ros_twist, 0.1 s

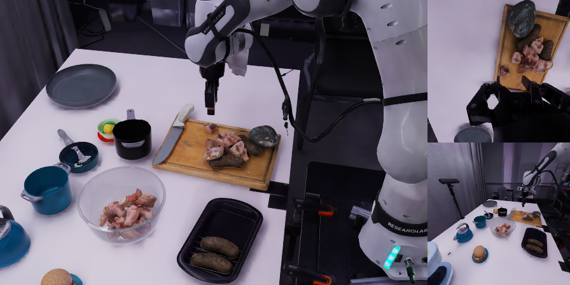R 489 -395 123, -1 2 -100, -8 100 2, 64. Camera 260 712 970, 15 -74 -66, -98 -20 0

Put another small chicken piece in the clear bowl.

twist: {linear: {x: -0.002, y: 0.002, z: -0.075}, angular: {x: 0.00, y: 0.00, z: 0.00}}
gripper: {position: 0.063}
